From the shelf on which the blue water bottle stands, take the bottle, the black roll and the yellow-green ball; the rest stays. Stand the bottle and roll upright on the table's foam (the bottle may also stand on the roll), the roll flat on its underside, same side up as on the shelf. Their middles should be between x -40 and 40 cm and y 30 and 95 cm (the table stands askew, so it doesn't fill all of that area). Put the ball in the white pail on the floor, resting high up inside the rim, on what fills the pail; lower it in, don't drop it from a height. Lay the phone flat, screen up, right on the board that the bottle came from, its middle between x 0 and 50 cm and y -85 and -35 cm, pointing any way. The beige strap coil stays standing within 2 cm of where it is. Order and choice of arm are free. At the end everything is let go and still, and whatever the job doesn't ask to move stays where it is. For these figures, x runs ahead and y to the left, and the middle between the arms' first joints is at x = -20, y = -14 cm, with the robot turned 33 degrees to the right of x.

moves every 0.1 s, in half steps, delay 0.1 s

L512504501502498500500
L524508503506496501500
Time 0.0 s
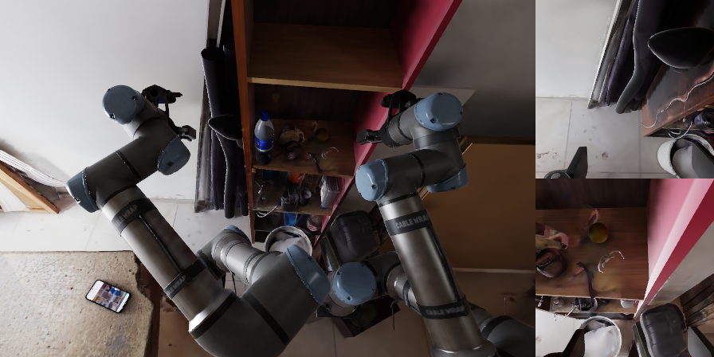C558 R588660385502588547600500496087 L433664389503589546600497500087

L556518506512492501500
L582526509518490502500
L619538515526484503500
L647546519532480505500
L664552525536474506500
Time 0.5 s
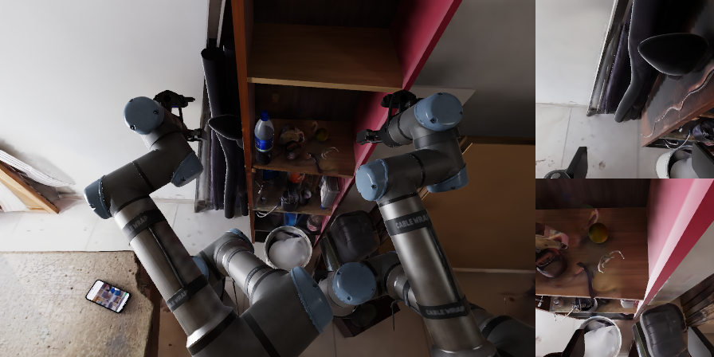C558 R588660385502588547600500496087 L442667391499585552600498504087

L676554529540472506500
L677554533542468507500
L678554536543468507500
L674554537543466507500
L672554538545466510500
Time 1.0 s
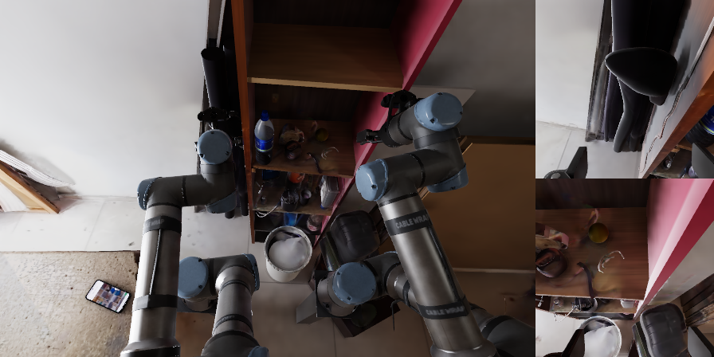C558 R588660385502588547600500496087 L467676396487574566598501519087

L667552542543464509500
L663552543543464511500
L656552543542464513500
L652548546542464515500
L641546546537466516500
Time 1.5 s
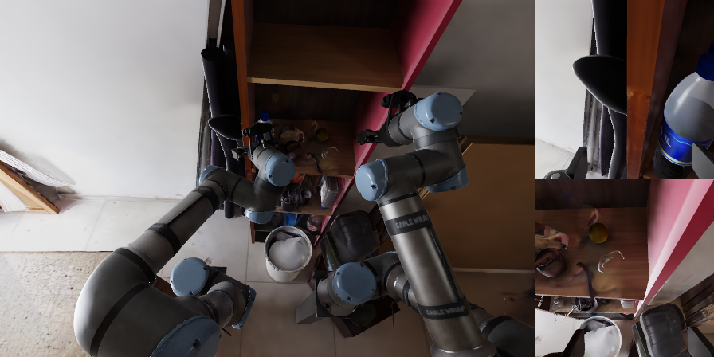C558 R588660385502588547600500496087 L491684403469557576593501537087

L633544547536466516500
L610538540530472514500
L589530533524476513500
L561520521516484510500
L538512514511490506500
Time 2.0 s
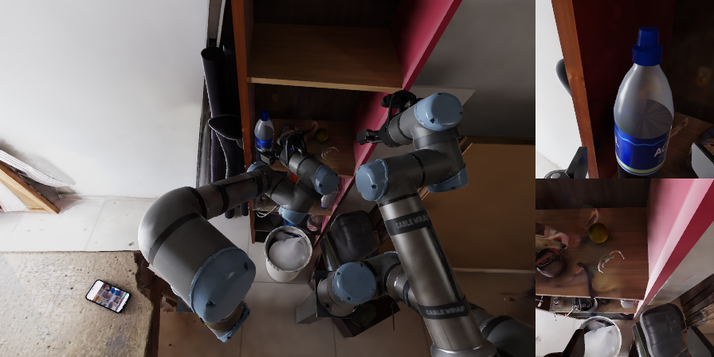C558 R588660385502588547600500496087 L509690409453541578585500552087

L521506507505496503500
L511504504
L506502501
hold
hold
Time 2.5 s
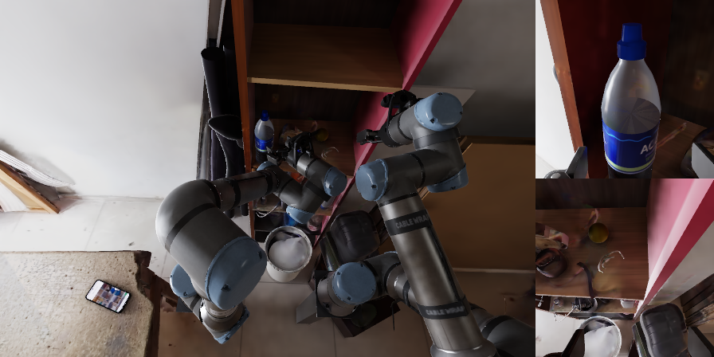C558 R588660385502588547600500496087 L513692411450538578584500554087

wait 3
L492506510
L483512521
L466528546
L451542567
L442548580
L439550585
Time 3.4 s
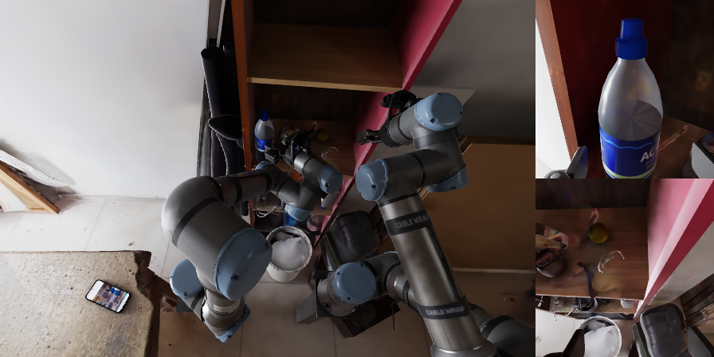C558 R588660385502588547600500496087 L510694415450537578584500554087

L442546580
L448540573
L457532560
L465526550
L476518536
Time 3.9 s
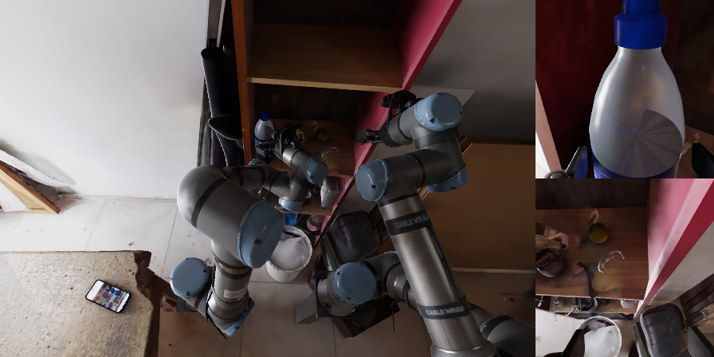C558 R588660385502588547600500496087 L502700427450538578584500554087

L485512523
L491506512
L494504507
L497502503
hold
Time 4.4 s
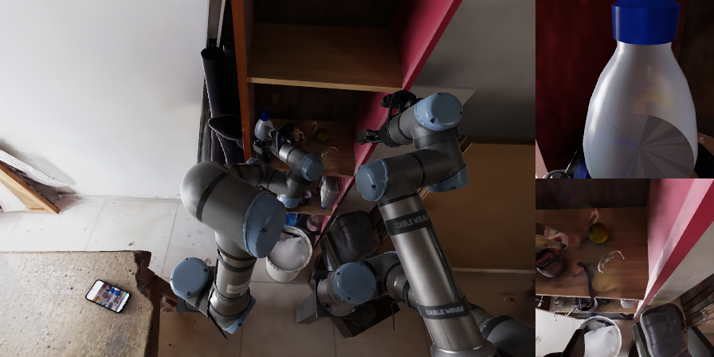C558 R588660385502588547600500496087 L500702430450537578584500554087

hold
hold
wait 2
L500500498500500500460
L500498498500500500460
L500498498500500500460
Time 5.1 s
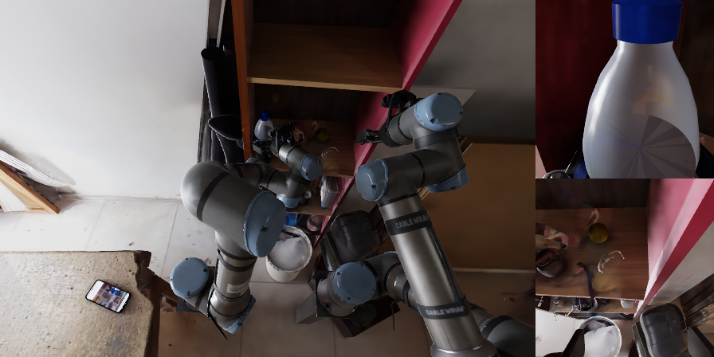C558 R588660385502588547600500496087 L500702430450538578584500554087

hold
L500498500500500500460
L500498500500500500460
L504486493500500500460
L507472485
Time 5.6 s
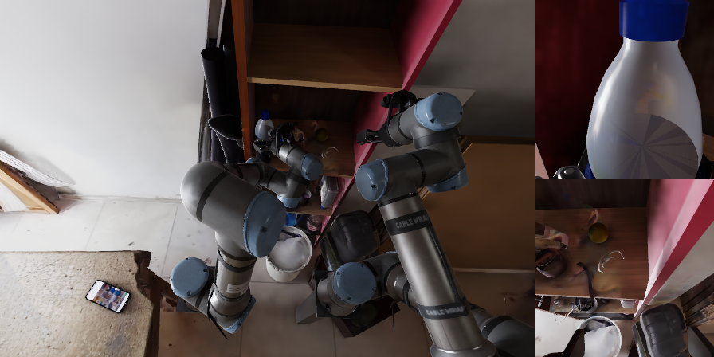C558 R588660385502588547600500496087 L500702430450538578584500554076

L516460464500510500490
L526452446500518500490
L528460414500538500490
L532468388500552500490
L504480366500556500490
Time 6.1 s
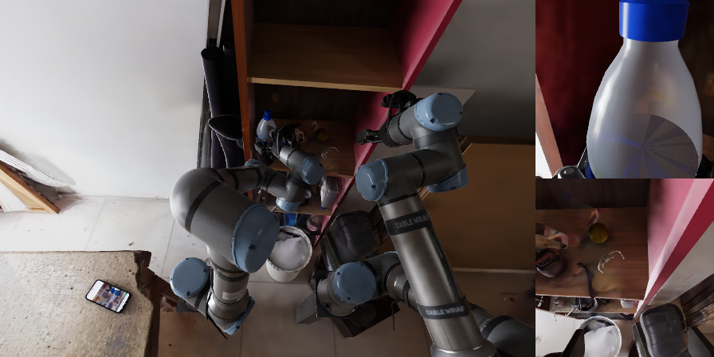C558 R588660385502588547600500496087 L502697424456538581588500548076

L476490352502552500490
L420502354502532500490
L374510363502512500490
L331518382502490500490
L302522401500476500490
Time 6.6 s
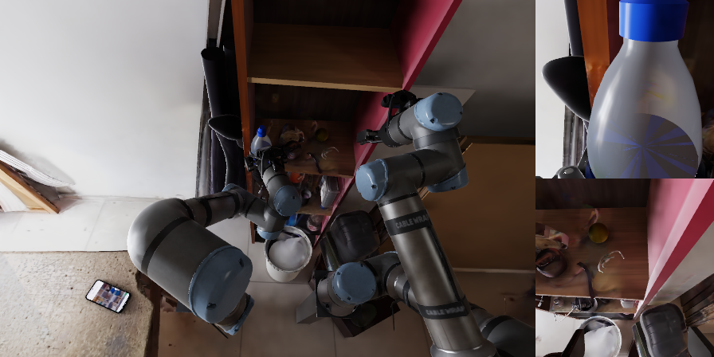C558 R588660385502588547600500496087 L495695403474538589596500528076

L283522425500462500490
L272522446500454500490
L266522465500446500490
L261522480500442500490
L260522486500440500490
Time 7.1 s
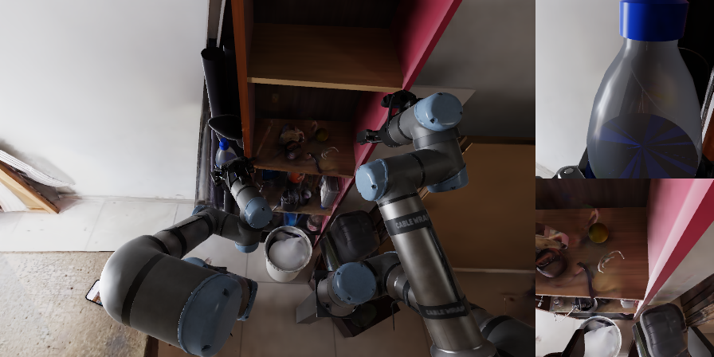C558 R588660385502588547600500496087 L463698393457538582589500546076

L259522490500440500490
L260522486500440500490
L258522484500442500490
L259522478500444500490
L258524473500446500490
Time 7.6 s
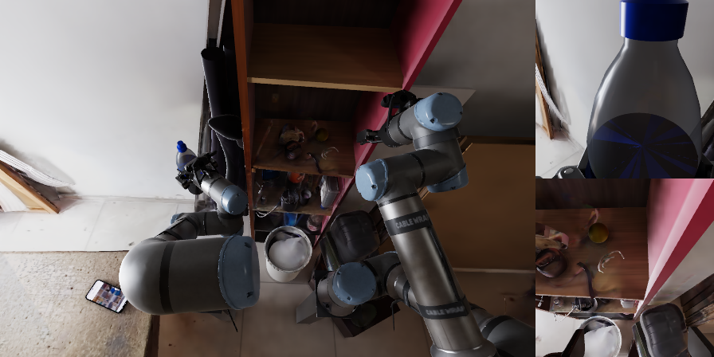C558 R588660385502588547600500496087 L427702391434538565570500571076

L260524467500450500490
L260526464500452500490
L261524460500454500490
L262524456500456500490
L261526451500458500490
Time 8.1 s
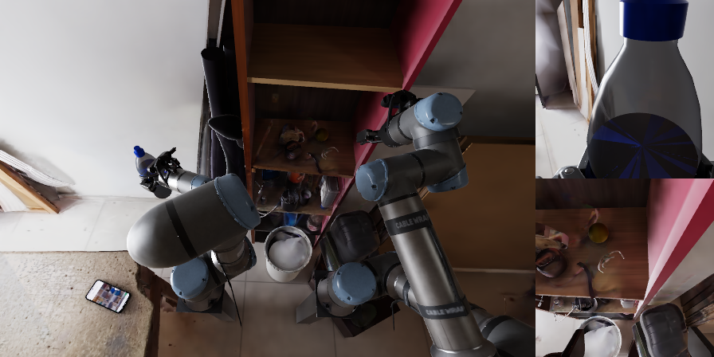C558 R588660385502588547600500496087 L391705387419538545549500587076

L262526446500460500490
L264528438500462500490
L267528432500462500490
R495510505502502500487 L271532421502462502490
R490522510502502500487 L275534413502464502490
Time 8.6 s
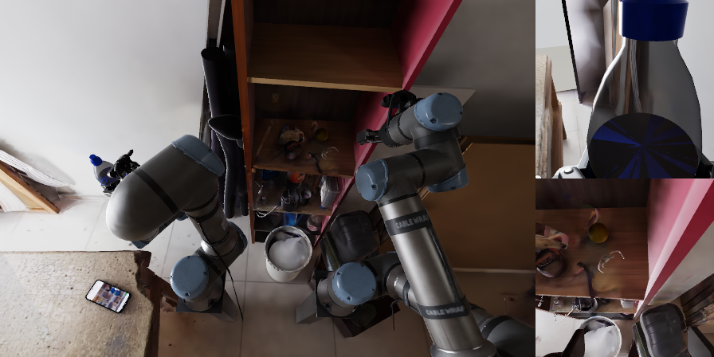C558 R588660385502588547600501496087 L356709379412538527530500596076

R476548526506506499487 L280536400500464502490
R465572540508508500490 L284538393500464500490
R450604561513508499500 L290540382500466500490
R439628577517510497500 L296540373500466500490
R433648596519508498500 L302542364500466500490
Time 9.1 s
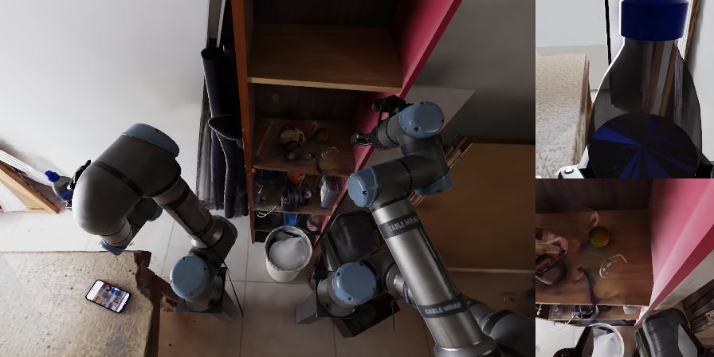C558 R585669390503586550600501493075 L323715365408538510511500599076

R432660608521506498500 L307544357500468500490
R435662621521502498500 L313544350500468500490
R440662630519498498500 L319548343500468500490
R450658641519492498500 L324548336500470500490
R458654651517486497500 L329550331500470500490
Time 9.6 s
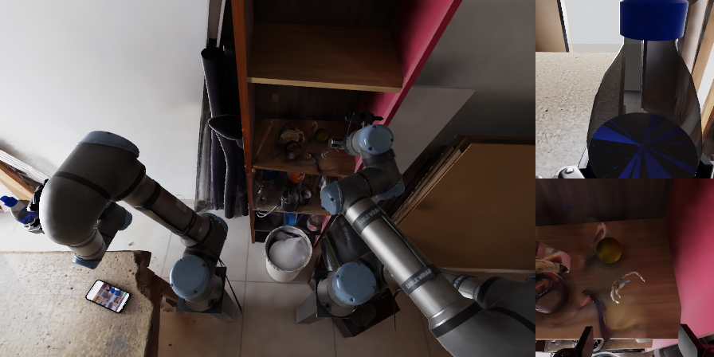C558 R575692407505581559600501491075 L294721344408538494494500600076

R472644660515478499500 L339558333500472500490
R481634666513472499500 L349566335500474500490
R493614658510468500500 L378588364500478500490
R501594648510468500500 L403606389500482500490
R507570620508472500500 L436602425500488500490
